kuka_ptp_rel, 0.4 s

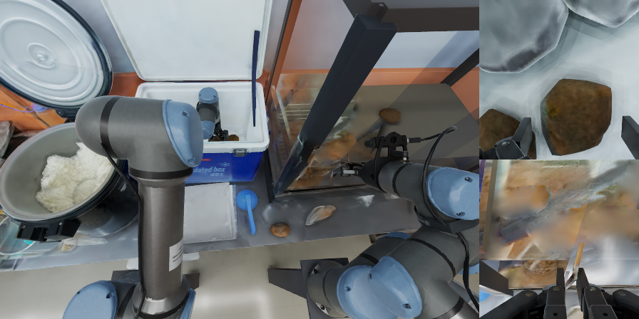R joints -63 -36 -151 -51 76 20, 328 -359 395, 58 2 -82, 3 -100 0, 13. L joints -98 -140 -90 -41 90 -164, 655 73 67, 0 0 -100, 43 90 0, 81. Camera 71 -1 942, 47 -5 -88, -5 -100 3

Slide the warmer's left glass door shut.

R: PTP_REL {A1 8.63, A2 3.00, A3 0.27, A4 -5.64, A5 -4.43, A6 7.76}
R: GRIP(12.8)
